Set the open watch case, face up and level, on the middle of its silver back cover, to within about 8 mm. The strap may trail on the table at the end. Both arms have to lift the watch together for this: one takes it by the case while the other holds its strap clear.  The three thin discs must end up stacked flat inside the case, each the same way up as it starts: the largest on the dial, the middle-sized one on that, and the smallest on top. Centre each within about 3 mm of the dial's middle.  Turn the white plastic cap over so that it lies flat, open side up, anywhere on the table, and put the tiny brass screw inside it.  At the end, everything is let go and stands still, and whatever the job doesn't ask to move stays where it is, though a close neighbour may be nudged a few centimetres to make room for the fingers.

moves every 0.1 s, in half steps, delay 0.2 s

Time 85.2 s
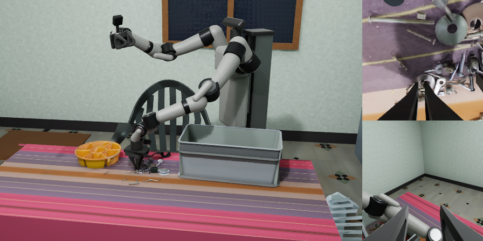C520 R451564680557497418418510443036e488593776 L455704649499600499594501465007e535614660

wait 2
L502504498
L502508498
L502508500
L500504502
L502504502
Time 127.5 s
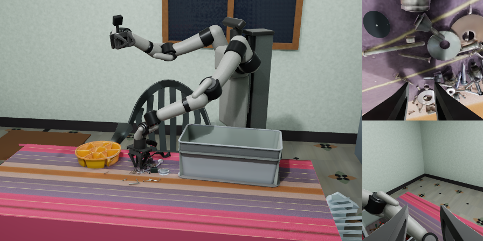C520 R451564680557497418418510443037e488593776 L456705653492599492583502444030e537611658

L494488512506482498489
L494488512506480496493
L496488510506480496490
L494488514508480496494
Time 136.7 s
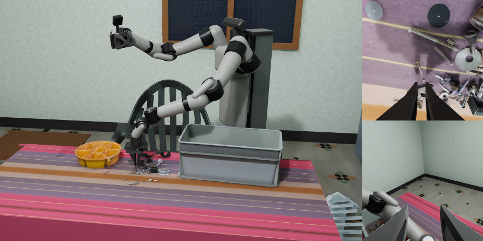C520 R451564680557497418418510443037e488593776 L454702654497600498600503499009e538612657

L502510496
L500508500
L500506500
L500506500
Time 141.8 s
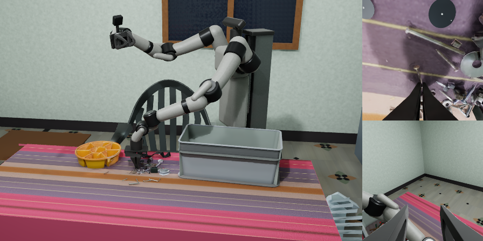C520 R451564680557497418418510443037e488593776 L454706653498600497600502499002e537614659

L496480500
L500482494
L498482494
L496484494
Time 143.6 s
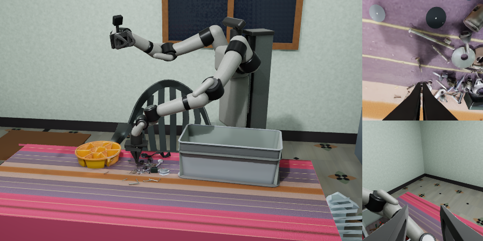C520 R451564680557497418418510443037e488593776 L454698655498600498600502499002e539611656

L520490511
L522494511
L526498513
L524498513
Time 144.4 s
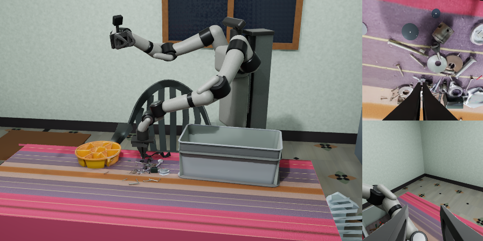C520 R451564680557497418418510443037e488593776 L462696659500600498600500499002e545607650

L522502515
L522500515
L512498508
L510498506
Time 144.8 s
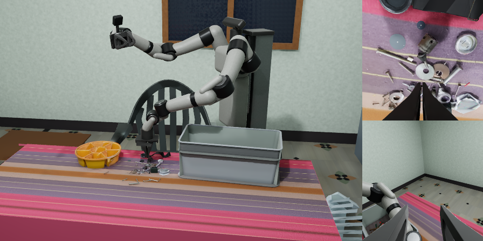C520 R451564680557497418418510443037e488593776 L467696663499600499600500499002e548606648

L514500510
L520502517
L520500515
L518500512
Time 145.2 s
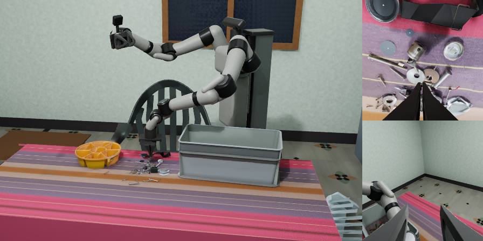C520 R451564680557497418418510443037e488593776 L470696665499600499600501499002e550605647

L512500508
L510500508
L510500508
L510502510
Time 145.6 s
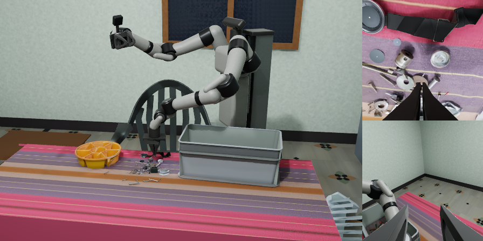C520 R451564680557497418418510443037e488593776 L474696667499600499600501499002e552605646

L508502508
L508502508
L508500508
L506500506502500502500
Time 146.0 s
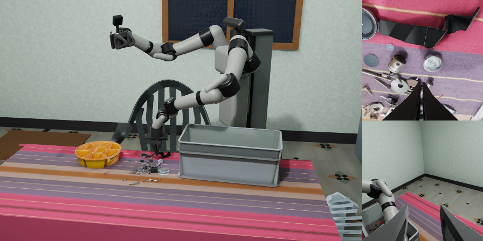C520 R451564680557497418418510443037e488593776 L477696669499600499600501499002e553604645

L502500504
L502504502
L502506506
L504508506
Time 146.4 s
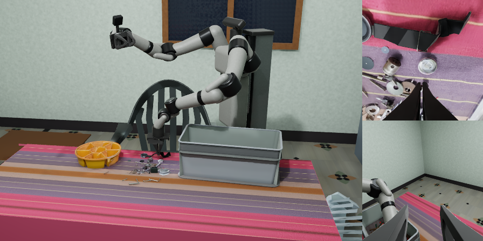C520 R451564680557497418418510443037e488593776 L478696670499600499600501499002e554604644

L502508504
L504508506
L504508506
L504508504
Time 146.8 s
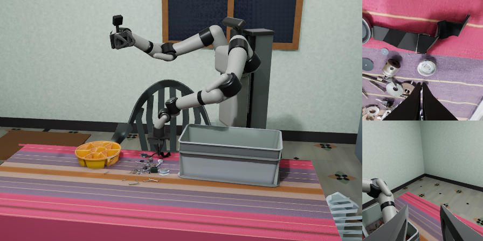C520 R451564680557497418418510443037e488593776 L479696671499600499600501499002e555604644

L502510504
L504510504
L504508504
L502506504
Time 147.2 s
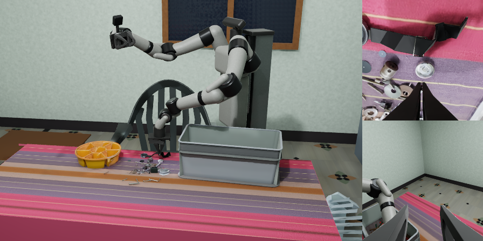C520 R451564680557497418418510443037e488593776 L480697671499600499600501499002e555604644

L500508502
L500508502
L500506502
L498504502
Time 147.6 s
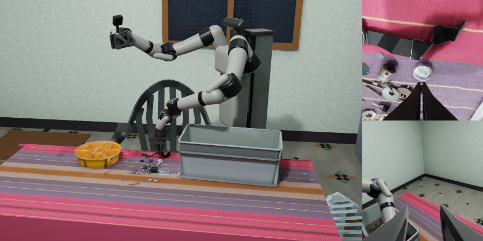C520 R451564680557497418418510443037e488593776 L480698672499600500600501499002e555604644

L498504502
L500504502
hold
hold
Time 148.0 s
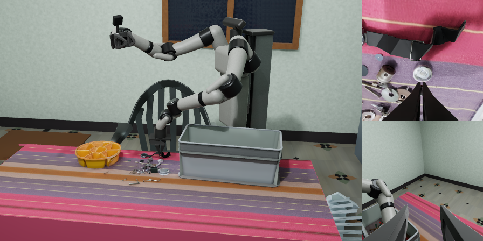C520 R451564680557497418418510443037e488593776 L480698672498600500600502499002e555605644

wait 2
L498504500
L498508500
L498510500
L498510500
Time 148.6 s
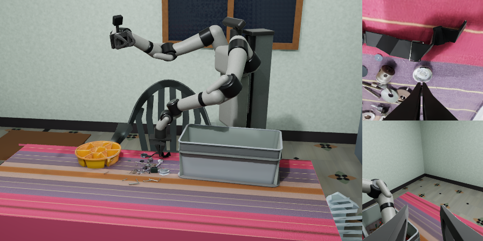C520 R451564680557497418418510443037e488593776 L480699672498600499600502499002e555605644

L496510500
L496508500
L496508500
L496508500
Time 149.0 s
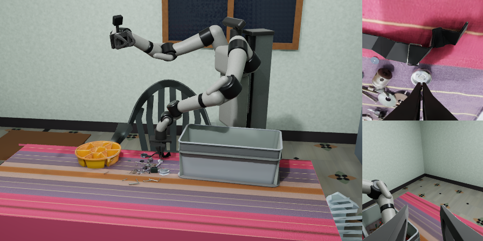C520 R451564680557497418418510443037e488593776 L481701672498600499600502499002e555606645

L496508500
L496506500
L496508500
L496508500
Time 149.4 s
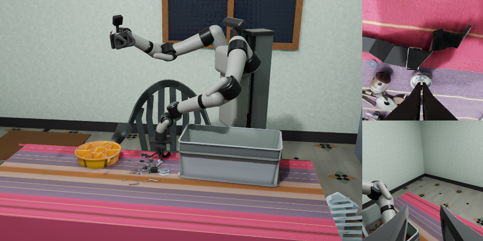C520 R451564680557497418418510443037e488593776 L480702672498600499600502500002e554607645

L496508500
L496504500
L496502498
hold
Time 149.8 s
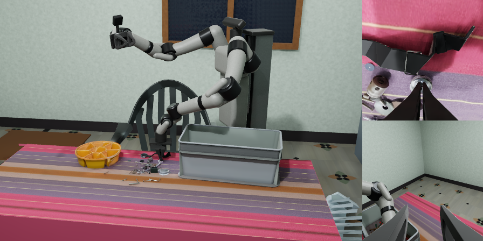C520 R451564680557497418418510443037e488593776 L481704672498600499600502499002e554608645

hold
hold
hold
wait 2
L498500500500500500514
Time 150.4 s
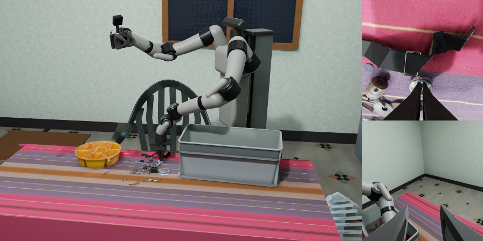C520 R451564680557497418418510443037e488593776 L481704672499600499600501499002e554608646

L500500500500500500507
hold
hold
hold
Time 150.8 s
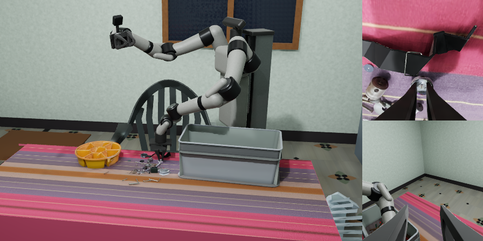C520 R451564680557497418418510443037e488593776 L480705672499600499600501499010e554608646

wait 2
L500486500500500500505
L500474500500500500505
L500470500
L500468496500498498518
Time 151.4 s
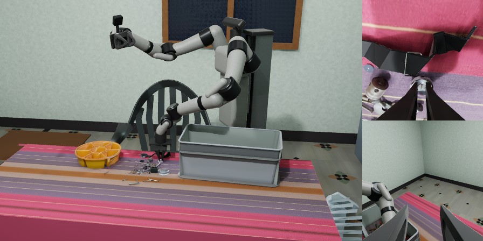C520 R451564680557497418418510443037e488593776 L480704673498600500600502499010e554608646

L506468496500498496518
L506468498500498498510
L504480498
L506494496
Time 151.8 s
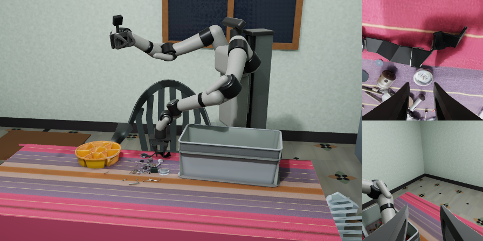C520 R451564680557497418418510443037e488593776 L480699673498600500600502498029e555605645

L508500498
L508500498
L508500498
L508500498
L504498498
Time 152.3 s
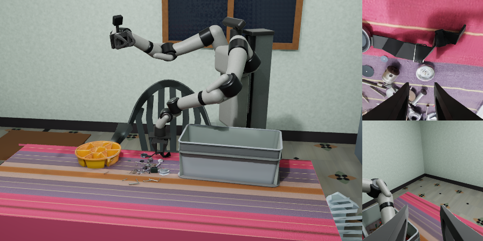C520 R451564680557497418418510443037e488593776 L480697673497600500600503498029e555604644

hold
hold
hold
hold
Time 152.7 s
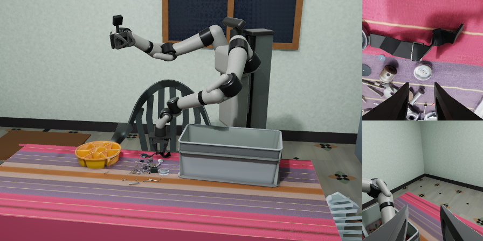C520 R451564680557497418418510443037e488593776 L480697673498600500600502499029e555604644

L486500500500502500500e494506504
L452502501500508502500e476522513
L414506502500514506500e457540527
L400512507500516504500e445554541
L420524516502514496500e447558547
L442528516502512494500e455548545
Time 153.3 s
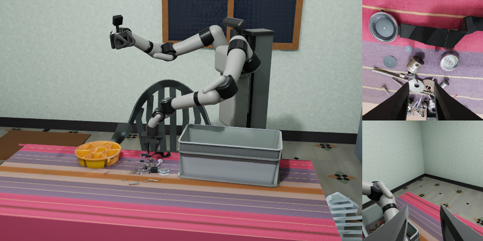C520 R451564680557497418418510443037e488593776 L468695670496600499600504494029e550607647

L470524515502508494500e471532531
L492516514e488516514
L498508506
L500504500
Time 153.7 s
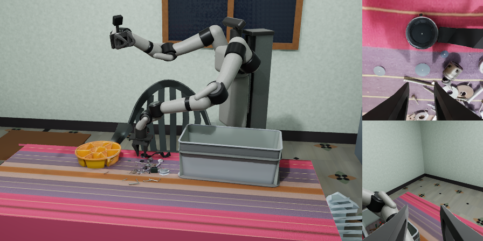C520 R451564680557497418418510443037e488593776 L458698672499600500599501488029e542615654

hold
hold
hold
hold
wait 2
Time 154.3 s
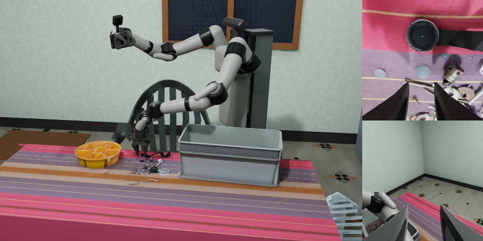C520 R451564680557497418418510443037e488593776 L458699672499600500599501487029e542616655

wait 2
L500506500
L500510500
L500512502
L500512504
